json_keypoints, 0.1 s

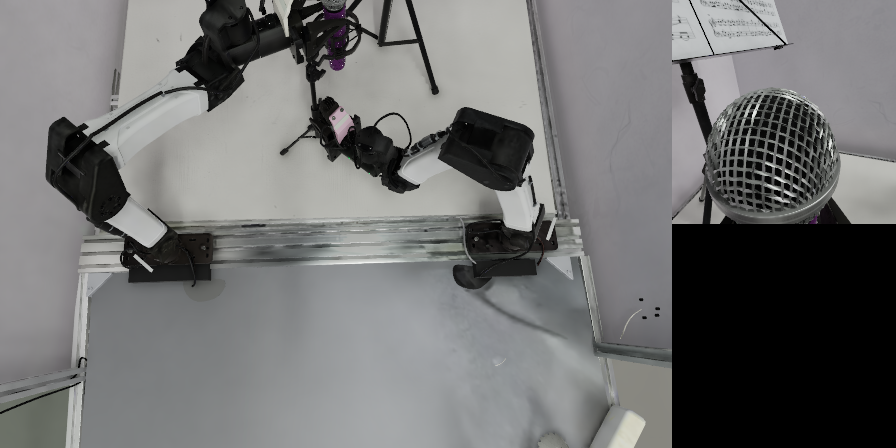R 277 43 112, 69 70 -18, -71 70 1, 16. L 339 2 378, 37 -93 -2, -93 -37 -7, 45. Camera -167 13 990, 22 0 -98, -4 -100 0
{"right": {"points": [194.0, -41.3, 133.2, 289.7, 30.1, 111.7, 264.0, 55.5, 112.0]}, "left": {"points": [295.1, 113.4, 380.6, 309.0, -10.1, 376.1, 369.5, 13.8, 380.5]}}

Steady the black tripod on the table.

{"right": {"points": [194.7, -41.5, 133.7, 284.6, 35.4, 111.2, 270.4, 49.5, 111.2]}, "left": {"points": [294.4, 113.9, 381.8, 299.0, -13.7, 377.4, 380.2, 19.2, 383.0]}}
